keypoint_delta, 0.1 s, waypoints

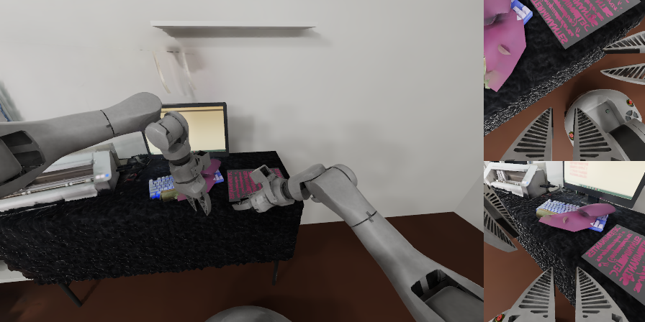R -10 517 562, -60 65 47, 61 0 79, 39. L -143 501 515, 11 98 20, 89 0 -46, 38. Base. Camera 608, 0 51 86, 100 0 0

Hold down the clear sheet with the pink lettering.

R500500500497500497503500503 L501499500502501496494501500 B516489495
